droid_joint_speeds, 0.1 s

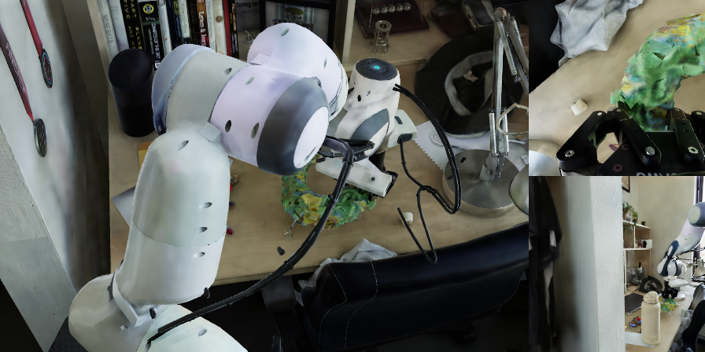R joints -14 24 -4 -122 2 147 -9, 545 -183 70, 0 -1 -100, 21 98 -1, 48. Camera -338 -253 1175, 61 19 -77, 28 -96 -1

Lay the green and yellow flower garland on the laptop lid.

[0.25, 0.43, -0.12, 0.78, 0.12, -0.35, 1.13, 0.91]
